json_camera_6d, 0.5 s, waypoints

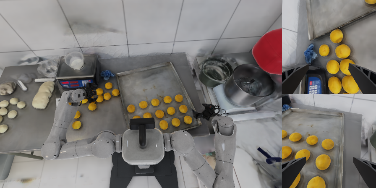R 417 102 1086, -32 -37 87, 91 -39 16, 89. L -353 -20 1170, 31 -14 94, 8 99 12, 90. Camera 1200, -2 -49 -87
{"right": {"position": [0.417, 0.102, 1.086], "rotation": [-0.282, -0.841, -0.462, 0.905, -0.393, 0.162], "gripper": 0.089}, "left": {"position": [-0.353, -0.020, 1.170], "rotation": [0.948, -0.037, -0.316, 0.078, 0.990, 0.120], "gripper": 0.090}}

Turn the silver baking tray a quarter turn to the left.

{"right": {"position": [0.417, 0.102, 1.086], "rotation": [-0.282, -0.841, -0.462, 0.905, -0.393, 0.162], "gripper": 0.089}, "left": {"position": [-0.258, -0.030, 1.232], "rotation": [0.765, 0.541, -0.350, -0.550, 0.831, 0.084], "gripper": 0.090}}
